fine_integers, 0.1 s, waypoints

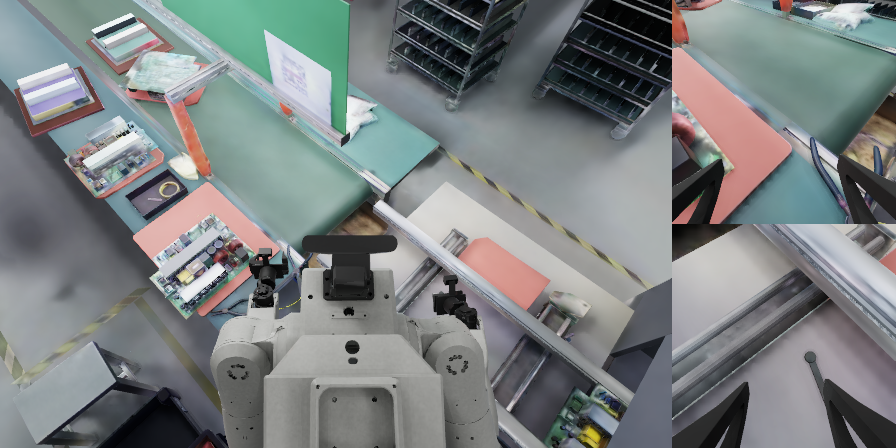R 301 -373 130, 66 8 -75, 12 -99 0, 58. L 436 253 178, 92 2 -39, 3 -100 2, 89. Camera -178 37 1458, 50 -2 -86, 0 -100 2
30058,-37265,12996,-28937,-1700,-11058,5839,43574,25269,17777,-26205,-465,-17311,8907

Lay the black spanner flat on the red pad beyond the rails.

29322,-37977,12627,-28995,-1746,-10860,5796,43473,25368,17456,-26205,-465,-17311,8907
